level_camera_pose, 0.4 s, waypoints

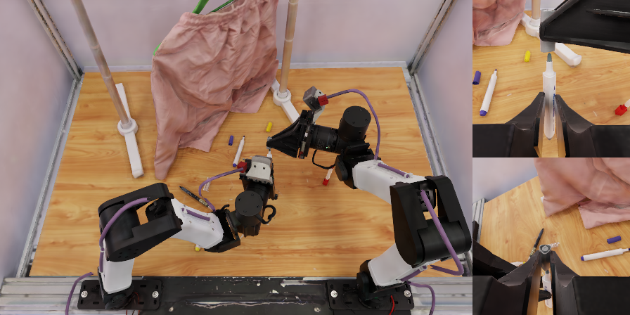R 67 773 496, -96 1 27, 26 35 90, 11. L 57 838 462, 28 1 96, 95 -10 -28, 12. Camera 979, -2 86 50, 100 3 0
R517693374404501527526535590011 L514710365528501596595490472012

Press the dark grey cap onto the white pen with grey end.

R517695373404501528526534590000 L514710365528501596595490472000
